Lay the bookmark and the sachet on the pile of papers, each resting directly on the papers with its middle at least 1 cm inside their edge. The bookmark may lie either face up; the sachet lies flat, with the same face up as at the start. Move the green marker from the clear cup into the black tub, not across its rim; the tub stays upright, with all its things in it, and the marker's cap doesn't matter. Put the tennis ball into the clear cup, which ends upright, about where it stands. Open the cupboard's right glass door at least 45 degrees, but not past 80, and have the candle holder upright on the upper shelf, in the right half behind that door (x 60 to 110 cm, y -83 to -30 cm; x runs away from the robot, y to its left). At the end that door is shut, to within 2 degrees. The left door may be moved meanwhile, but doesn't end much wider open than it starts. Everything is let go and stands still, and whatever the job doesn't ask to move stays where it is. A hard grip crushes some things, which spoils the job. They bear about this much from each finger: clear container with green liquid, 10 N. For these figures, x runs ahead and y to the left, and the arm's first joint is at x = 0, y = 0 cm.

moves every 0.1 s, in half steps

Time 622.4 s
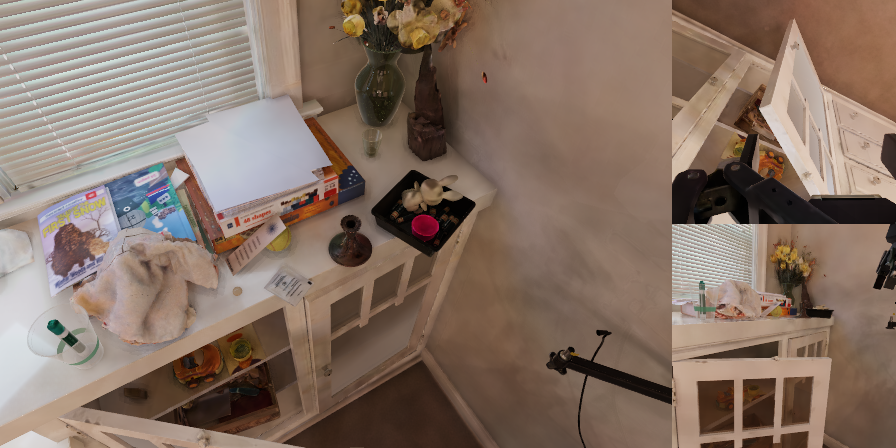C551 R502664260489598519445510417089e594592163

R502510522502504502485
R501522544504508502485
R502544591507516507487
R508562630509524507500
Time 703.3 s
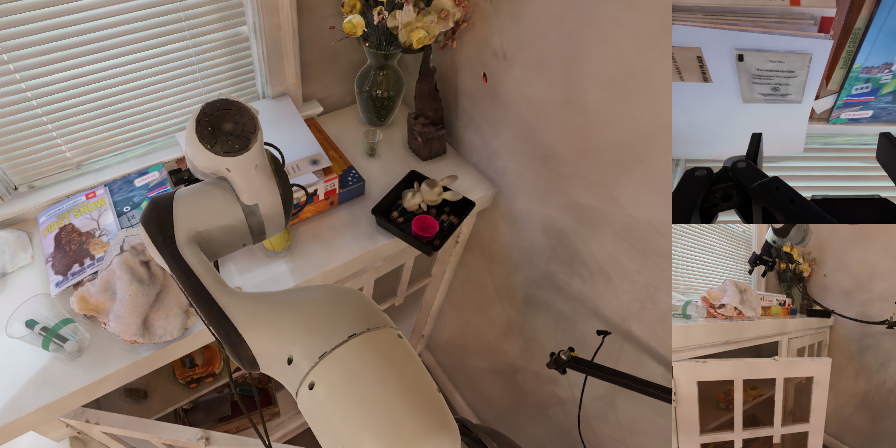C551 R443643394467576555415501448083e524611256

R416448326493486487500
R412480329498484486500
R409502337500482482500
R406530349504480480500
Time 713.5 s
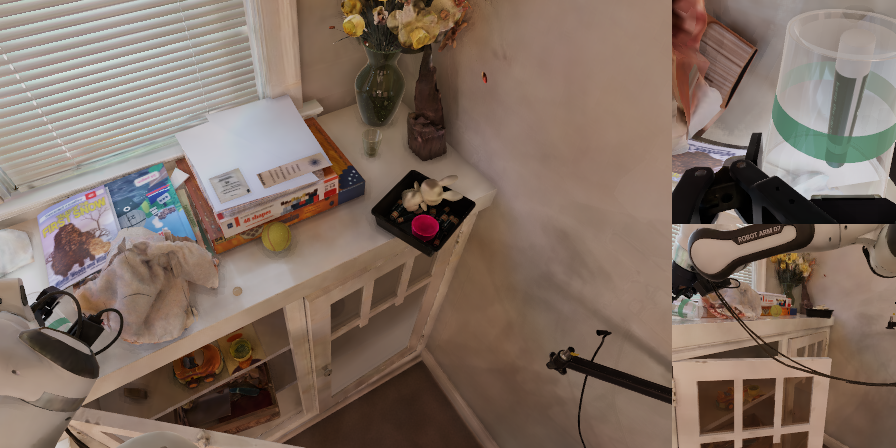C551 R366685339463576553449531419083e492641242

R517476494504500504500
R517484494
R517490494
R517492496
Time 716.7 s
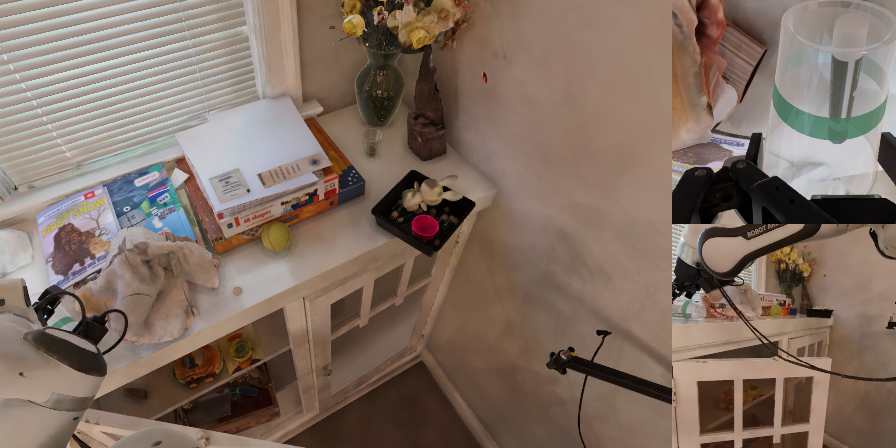C551 R368682338461575554449531420083e495631241

hold
hold
hold
hold
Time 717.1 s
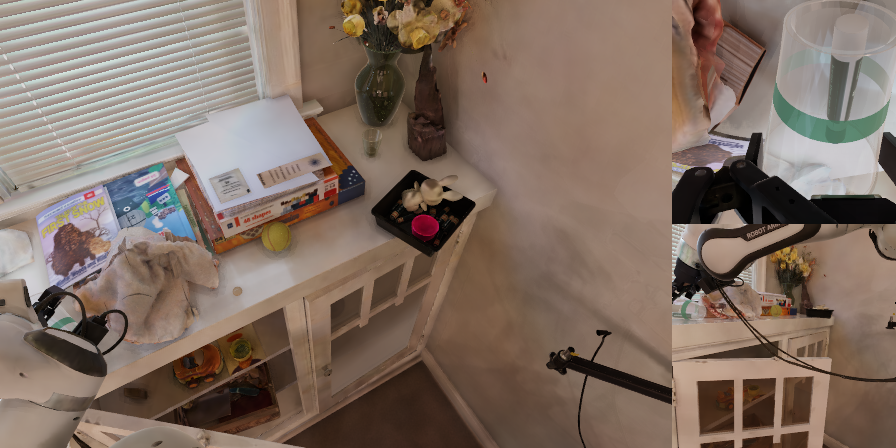C551 R368682338461575554449531420083e494631241

hold
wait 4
R505504494498498498500
R509508489496494498500
R512514483496494496500
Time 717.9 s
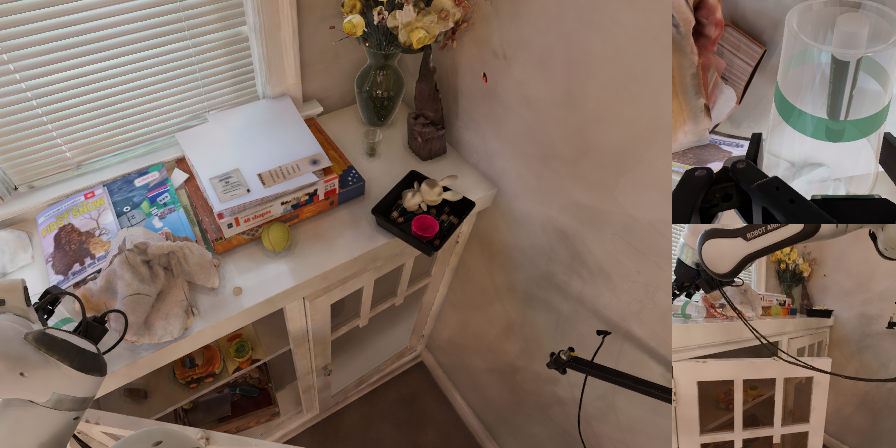C551 R368683338461575554449531420083e494631241

R515516477494492495500
R515516469494492495500
R516510466494492495500
R516506462494492495500
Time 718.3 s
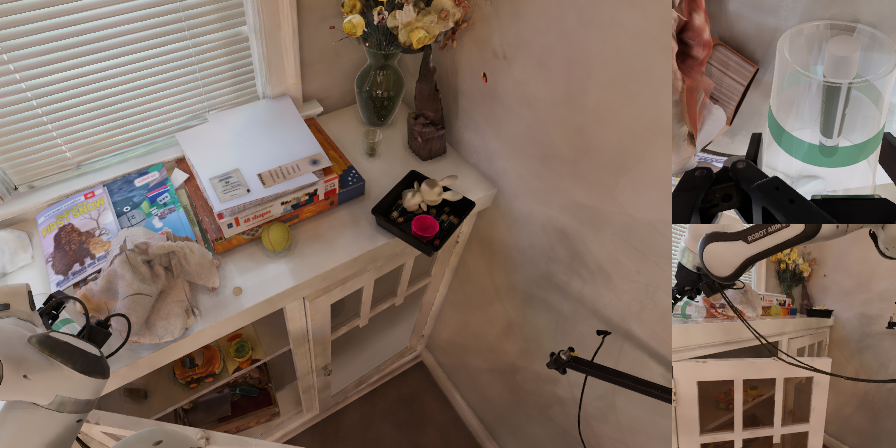C551 R369686336462576553450531419083e495630241

R517504458494492495500
R519504456492494495500
R521506456492494497500
R523506456492494497500
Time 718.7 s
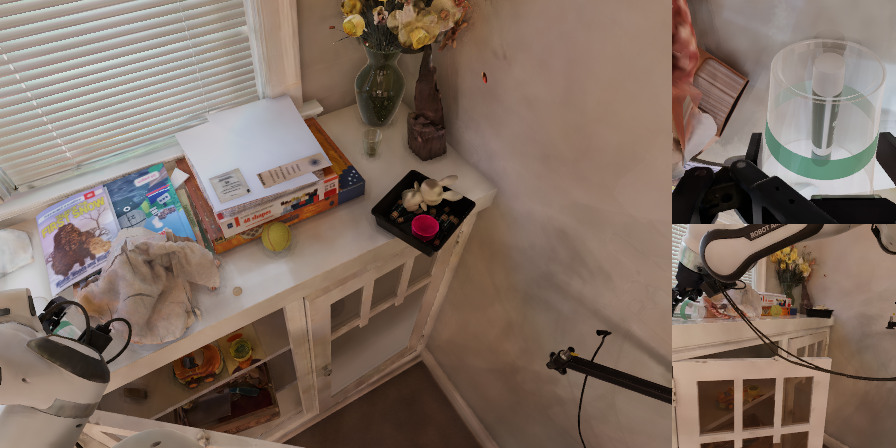C551 R371687333463578551451530418083e496627240

R525506456490496497500
R520502462492496499500
R516500468494496501500
R513498473496496502500
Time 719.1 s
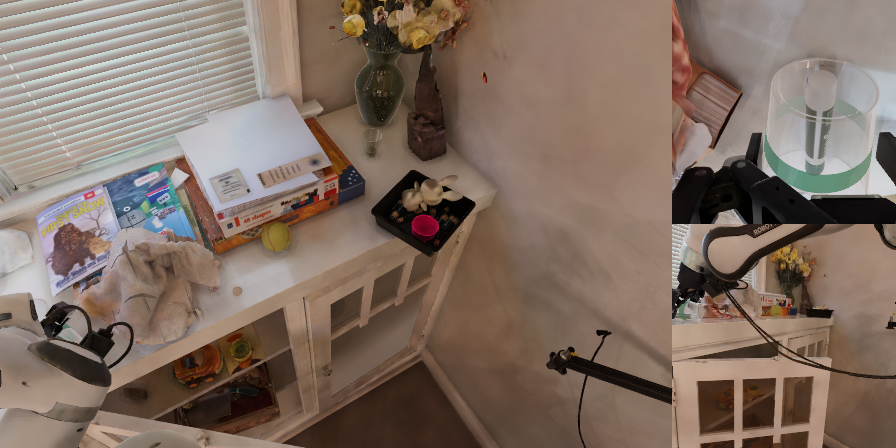C551 R372688331464580549452529418083e497624240

R511496475496496502500
R509496477496496502495
R508496479496496504495
R510500479
